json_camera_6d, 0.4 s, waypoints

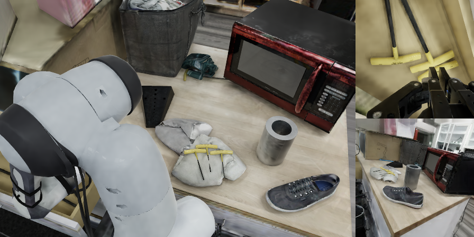R -459 212 966, -33 47 82, -75 40 -53, 10. Camera 854, -1 -66 -76
{"arm": {"position": [-0.459, 0.212, 0.966], "rotation": [0.576, 0.789, -0.215, -0.747, 0.400, -0.531], "gripper": 0.010}}

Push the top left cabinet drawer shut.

{"arm": {"position": [-0.458, 0.263, 0.921], "rotation": [0.415, 0.863, -0.288, -0.841, 0.244, -0.482], "gripper": 0.000}}
